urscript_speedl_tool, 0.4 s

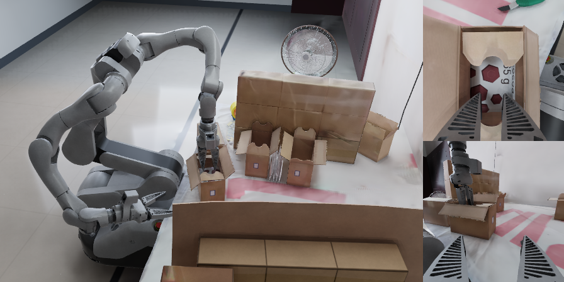R -176 1180 1263, 87 17 46, 47 0 -88, 119. L -12 1167 1494, 2 100 -8, -99 0 -14, 44. Camera 1286, 0 56 83, 100 0 0

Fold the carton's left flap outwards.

speedl(in_tool([0.000, 0.000, 0.000, 0.00, 0.00, 0.00]), a=5) # right
rq_move(2) # right
speedl(in_tool([-0.065, -0.001, -0.112, 0.00, 0.00, 0.00]), a=5) # left
rq_move(158) # left
